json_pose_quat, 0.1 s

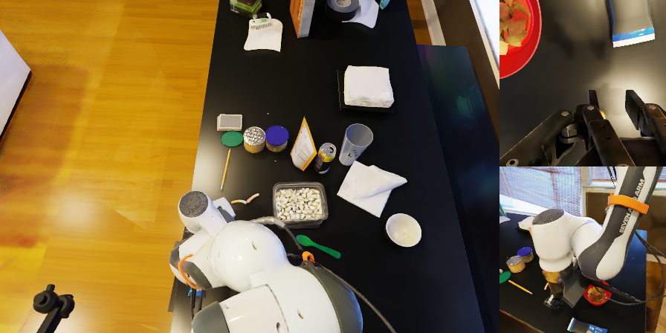R 422 339 73, 4 0 -100, -6 100 0, 32. Camera 183 132 1138, 44 13 -89, 29 -96 0
{"arm": {"position": [0.422, 0.339, 0.073], "rotation": [0.019, -0.032, 0.999, 0.001], "gripper": 0.032}}

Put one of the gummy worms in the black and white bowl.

{"arm": {"position": [0.450, 0.343, 0.069], "rotation": [-0.002, -0.006, 1.000, 0.000]}}
